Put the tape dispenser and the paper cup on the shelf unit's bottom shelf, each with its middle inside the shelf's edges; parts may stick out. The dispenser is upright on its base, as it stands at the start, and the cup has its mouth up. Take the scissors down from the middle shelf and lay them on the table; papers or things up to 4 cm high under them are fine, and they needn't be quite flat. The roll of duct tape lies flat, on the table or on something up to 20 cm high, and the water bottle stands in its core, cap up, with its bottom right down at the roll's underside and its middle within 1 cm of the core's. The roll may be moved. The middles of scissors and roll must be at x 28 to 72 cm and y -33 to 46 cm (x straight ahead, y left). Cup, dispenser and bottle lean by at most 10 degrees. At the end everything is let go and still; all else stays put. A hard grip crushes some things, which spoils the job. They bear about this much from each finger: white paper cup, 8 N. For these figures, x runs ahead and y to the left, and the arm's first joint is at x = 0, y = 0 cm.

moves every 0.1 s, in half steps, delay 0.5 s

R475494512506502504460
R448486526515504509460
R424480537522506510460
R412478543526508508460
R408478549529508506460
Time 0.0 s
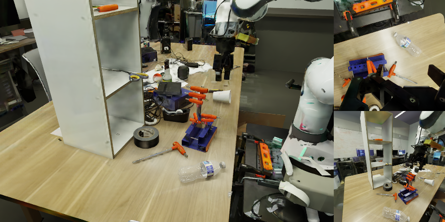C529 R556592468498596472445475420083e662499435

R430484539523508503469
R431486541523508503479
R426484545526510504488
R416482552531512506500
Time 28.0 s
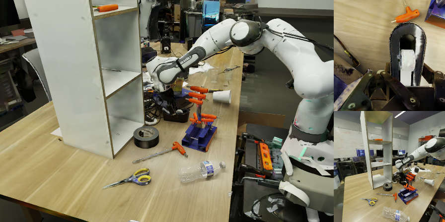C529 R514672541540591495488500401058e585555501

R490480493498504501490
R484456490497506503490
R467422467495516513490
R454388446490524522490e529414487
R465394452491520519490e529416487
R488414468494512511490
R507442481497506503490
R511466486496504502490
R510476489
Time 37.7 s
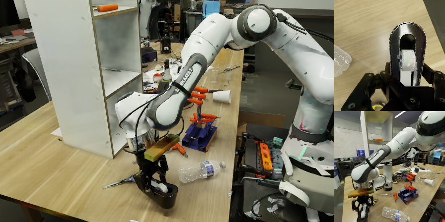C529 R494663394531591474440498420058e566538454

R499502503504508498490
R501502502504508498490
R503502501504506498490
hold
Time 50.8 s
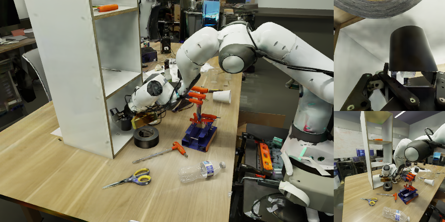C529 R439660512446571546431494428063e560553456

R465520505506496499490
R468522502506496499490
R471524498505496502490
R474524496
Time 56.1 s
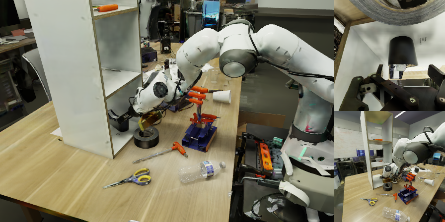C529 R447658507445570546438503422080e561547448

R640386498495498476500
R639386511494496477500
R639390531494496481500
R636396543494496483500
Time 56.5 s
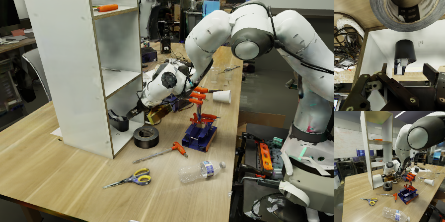C529 R462646503452575546438507422068e570530445

R621410548494496487500
R604424549495496489500
R589434550494496492500
R558452540
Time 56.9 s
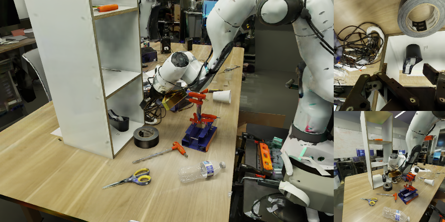C529 R481632503461581543440513421068e588512449

R554456546497500497500
R553456553497500497500
R560454563497500497500
R545456556
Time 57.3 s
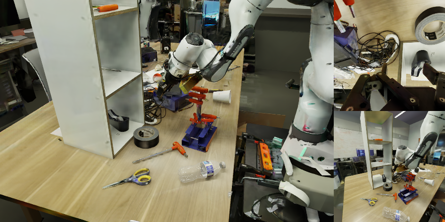C529 R498622509466585539444515418068e605502453

R547458560498500501500
R551458564498500501500
R560458574498498501500
R546462567
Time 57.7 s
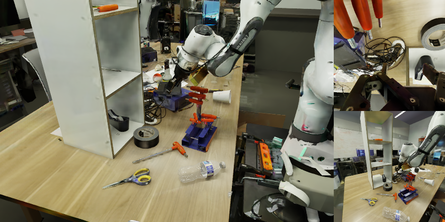C529 R508618513468588536447515417068e614499453

R549464570499500503500
R551466573497500503500
R558468583497500503500
R544468572
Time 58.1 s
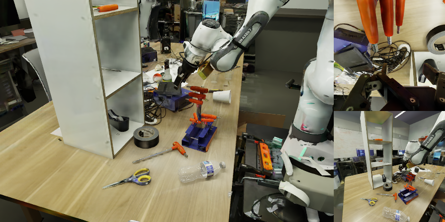C529 R517615519469589533449514415068e621497452

R545470574499500503500
R546474576497500503500
R552474586497498503500
R539474575
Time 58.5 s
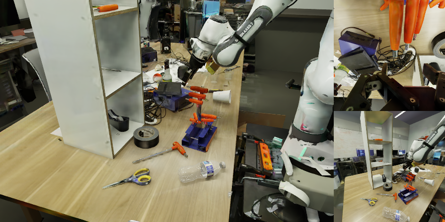C529 R526614526469590530452513413068e626496452

R539476577500500504500
R541480580498500505500
R550482589499500507500
R535478581501500506500
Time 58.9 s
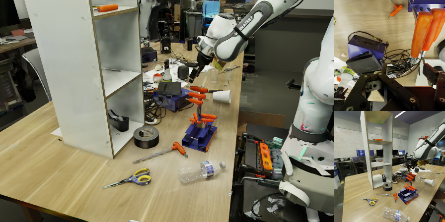C529 R535614533470591527454511412068e629496453

R535480587
R535482592502500505500
R544486605502500505500
R531482598
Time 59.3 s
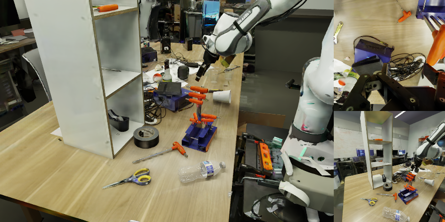C529 R544615540469592524456508411068e631496454

R533486606505502502500
R534492612507502501500
R542498621506502499500
R534492612508502498500
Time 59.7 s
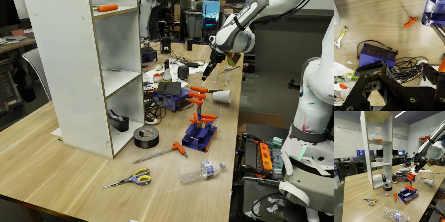C529 R552617545466592520458504409068e632496456

R536496618510502498500
R540500622508502498500
R551506631508502498500
R543500619510504498500
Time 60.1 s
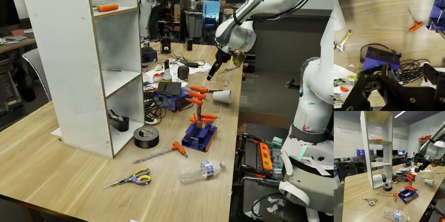C529 R559620552464592516460501408068e629497458

R541506620510502498500e434532548
R541512618508502498500
R546520624508502498500
R538512612508502498500
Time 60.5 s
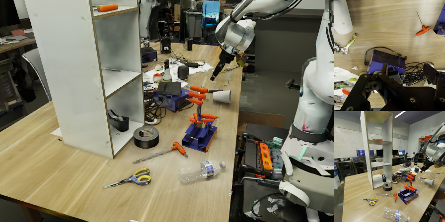C529 R565624560462592514462499408068e621498461

R539518614507502497500
R540524616507502497500
R545532622508502498500
R537524611508502498500
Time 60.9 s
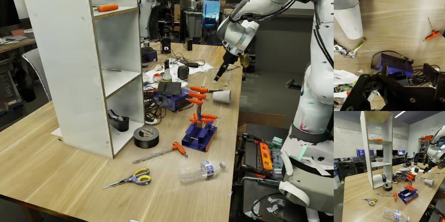C529 R572628568462591514463498407068e615501465

R540532611507502497500
R538536612507502497500
R540540616508502498500
R536534607507502497500
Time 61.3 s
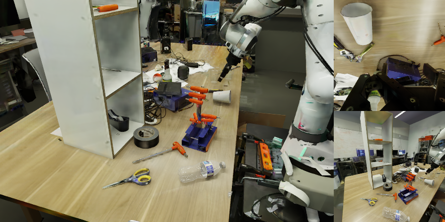C529 R578633576461591513464497407068e610506472

R532534600507502497500
R524530592507502497500
R518526588508502498500
R518524582508502498500
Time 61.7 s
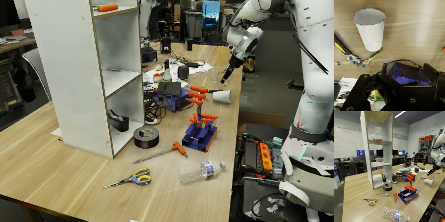C529 R584639583460591512464497407068e606511479

R516518578508502498500
R516514574508502498500
R515510570508504498500
R514508569508504498500
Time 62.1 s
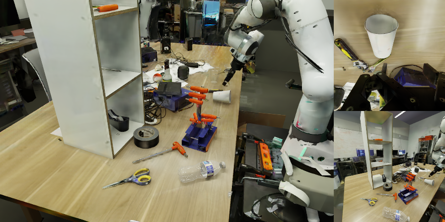C529 R588645589461591511465496406068e604516486

R513508567508502498500
R512510565508502498500
R510506561507502497500
R509502558507502497500
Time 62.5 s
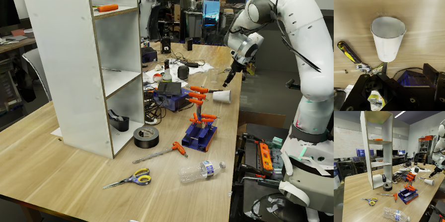C529 R590648592460591512465497406068e603520490

R508498556508502498500
R507496554506504499500
R508494551506504499500
R508494551506504499500
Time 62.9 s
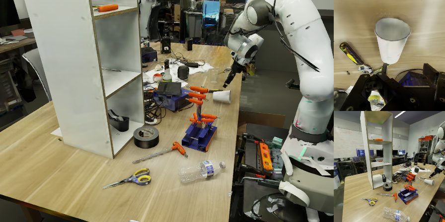C529 R590650594460591512465497406068e602522491

R506494546506502499500
R501496535
R497496521
R495498509
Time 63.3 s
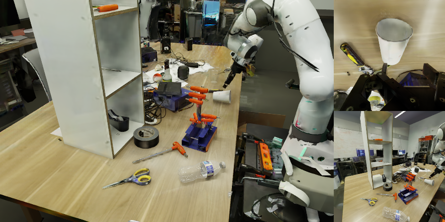C529 R591651595461591512465497406068e602523492

R496498502
R498496496
R500496496
R500496496
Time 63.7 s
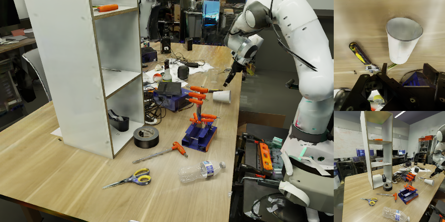C529 R592650601461591515464500407068e602525494

R500496496
R500496496
R500496496
R500496496
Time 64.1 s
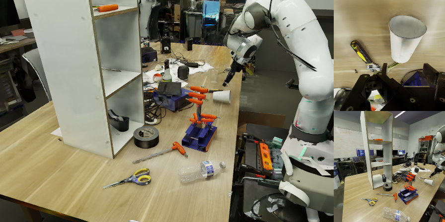C529 R591650602461591515464500407068e602525495

R500496496
R500496496
R500496496
R500496496
R500498496
R500498496
R500500496
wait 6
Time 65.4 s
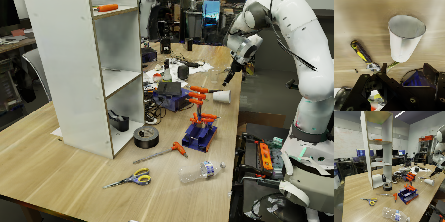C529 R591650601461591515464500407068e602525494

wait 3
R490522502
R478544505499502498500
R465570509499504498500
R458592515501506497500
R471578522503504497500
R476576529505504496500
R478572534505502496500
R486568533
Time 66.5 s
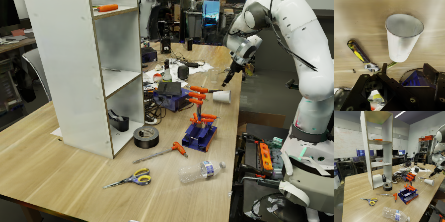C529 R588652599460590514464498407068e601526495

R494566529
R513552523
R526540514
R527536505
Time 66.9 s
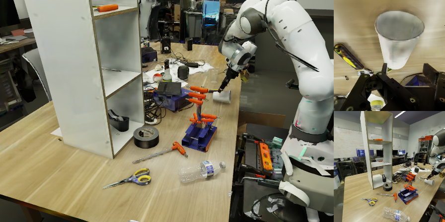C529 R583662599461591514462498408068e598531497

R530536499
R529534496
R528530494
R525528493
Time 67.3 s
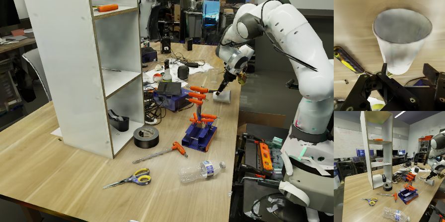C529 R583666601462591516460499408069e596535499

R519532494
R514532498
R510528502
R509524505
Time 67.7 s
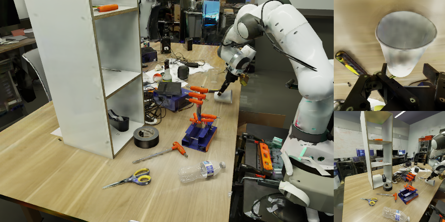C529 R586667601462591516460499408069e597535500

R508520507
R506518508
R506518508
R506518508
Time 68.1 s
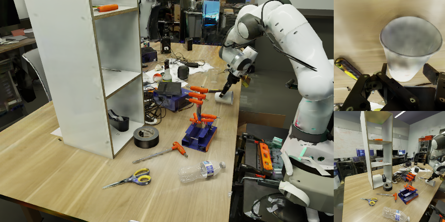C529 R588669599462591515460499408069e598535500

R506516508
R506514508
R506512508
R505512506
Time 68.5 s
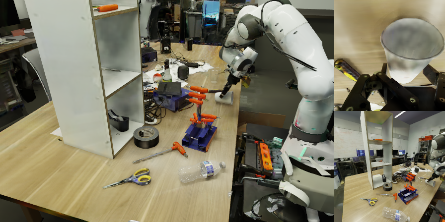C529 R588670599462591515461499408069e598536500

R505484506
R504456505
R479418497489512501500
R453382484477524502500
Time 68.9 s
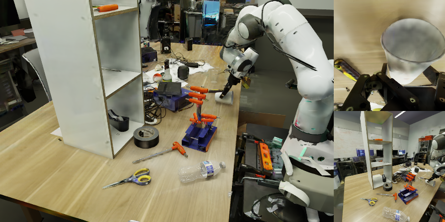C529 R588671599461591516462499408069e598536501

R421356466466534507500
R431382464472526506500
R427386450468528508500
R426392435464534508500
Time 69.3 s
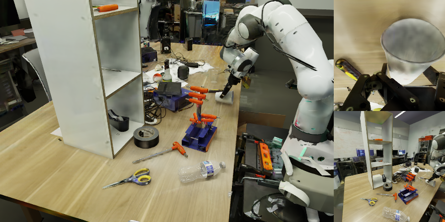C529 R589667600462591516459499409069e598534499

R420386422457540507500
R441408433467530504500
R466436445477518502500
R495464456485510500500
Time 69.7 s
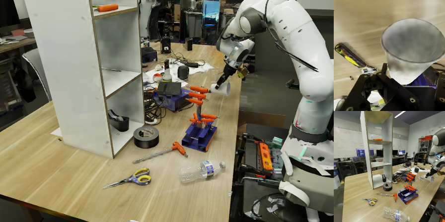C529 R578653600460591512449489414069e597528494

R512482464487506500500
R514486467488506499500
R508484470488504499500
R503482477493504499500
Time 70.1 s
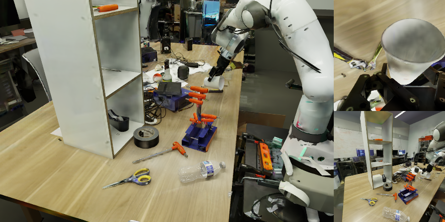C529 R567640595458591505439476425069e597523489

R499484483
R497490488
R498496495
hold
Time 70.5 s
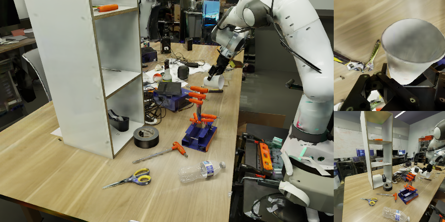C529 R568640592458591503437474427069e597521487

R502504504
R502504505
R501504506
R501502506
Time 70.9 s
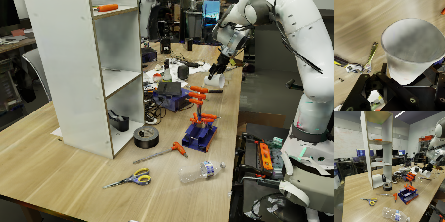C529 R568638590458591502436472428069e598520485

R501502506
R501502506
R501502506
R500502504
R500502504
R500502504
R500502504
R500502504
R500502504
R500502504
R480484494494506501500
R457466482488512503500
R427438461480522505500
R403416441473530508500
R391400420470536511500
R390394407466538513500
R407406406468536512500
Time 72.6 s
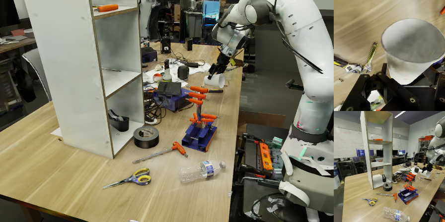C529 R565636590459591501434471431069e598518483

R426424406470532511500
R443438409470528511500
R463456424476522511500
R465458424476522511500
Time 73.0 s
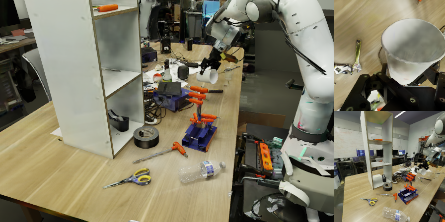C529 R550626584456590498426462445069e597516479

R461458419476522511500
R451454412475526512500
R459460424480520509500
R458462422480522509500
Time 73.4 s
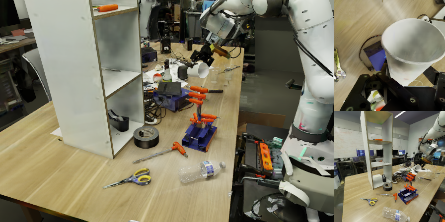C529 R538616575451587495421454461069e599511472

R458466418478524510500
R453466412477528513500
R462470423481522511500
R460472417480524514500
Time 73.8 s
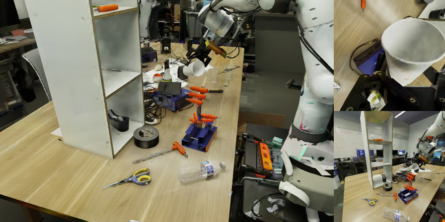C529 R531611566448585492419448474069e602508468

R456474413478526514500
R450476404474528516500
R460480417478522514500
R459484415478524514500
